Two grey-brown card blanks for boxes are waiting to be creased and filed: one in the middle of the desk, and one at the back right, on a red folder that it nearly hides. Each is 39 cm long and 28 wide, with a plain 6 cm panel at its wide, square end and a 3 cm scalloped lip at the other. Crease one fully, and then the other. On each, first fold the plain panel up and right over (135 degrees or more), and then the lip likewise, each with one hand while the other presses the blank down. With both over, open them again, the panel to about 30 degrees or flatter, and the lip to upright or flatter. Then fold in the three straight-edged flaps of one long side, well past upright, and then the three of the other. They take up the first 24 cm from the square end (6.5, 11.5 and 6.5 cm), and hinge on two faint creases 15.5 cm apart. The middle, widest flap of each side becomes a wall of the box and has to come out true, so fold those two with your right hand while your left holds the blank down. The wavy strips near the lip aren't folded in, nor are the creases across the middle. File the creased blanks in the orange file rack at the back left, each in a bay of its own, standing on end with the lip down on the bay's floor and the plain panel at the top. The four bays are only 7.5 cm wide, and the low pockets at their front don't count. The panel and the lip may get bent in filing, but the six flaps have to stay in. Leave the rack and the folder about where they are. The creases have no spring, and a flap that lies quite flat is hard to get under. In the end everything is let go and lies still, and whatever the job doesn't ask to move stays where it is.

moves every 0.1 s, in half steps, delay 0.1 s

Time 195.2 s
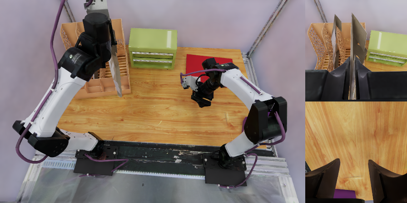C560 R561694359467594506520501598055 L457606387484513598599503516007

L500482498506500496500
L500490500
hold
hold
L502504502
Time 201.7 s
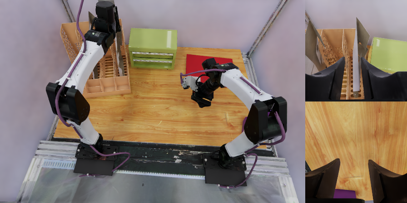C560 R561695359467594506520501598055 L454626429486521597599501514030

L500444420504494498525
L498468428502494500518
L499484438
L497496446496496500500
L496498454496496500500
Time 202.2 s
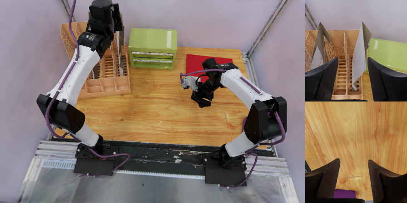C560 R561695359467594506520501598055 L455618418486517598599500514054

L496496458
L496494458
L498492458
L498492458
L496490462
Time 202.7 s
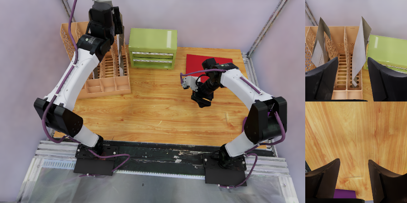C560 R561695359467594506520501598055 L456619414486518597599500514054

L495490470
L493492474
L493494476
L495494476
L495494476
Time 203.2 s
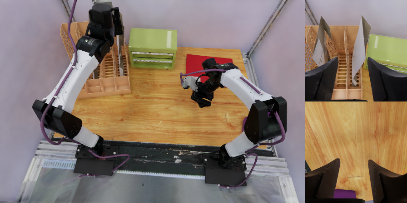C560 R561695359467594506520501598055 L456618413486518597599500514054

L495492480
L495494486
L496500494
hold
L502504504
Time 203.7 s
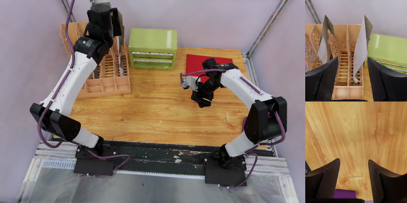C560 R561695359467594506520501598055 L455617410484518597599500516054

L502502504
L504502504
L502502504
L502502504
L502502504
L502502504
L502502504
L502502504
L502502504
L502502504
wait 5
